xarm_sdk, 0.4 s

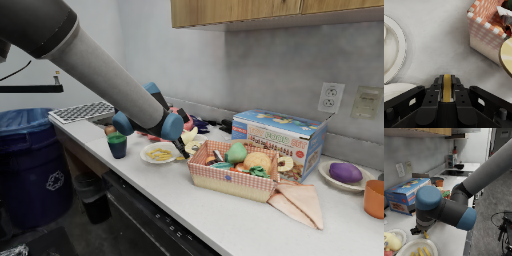R 628 194 41, 38 -22 -90, -49 -87 0, 11. Camera 167 -342 431, 63 68 -37, 73 -69 -2
arm.set_servo_cartesian([628.1, 194.1, 40.8, 179.8, -25.8, -29.5])
arm.set_gripper_position(112)

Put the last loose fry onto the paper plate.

arm.set_servo_cartesian([619.0, 223.6, 86.3, 180.0, -26.1, -29.7])
arm.set_gripper_position(4)
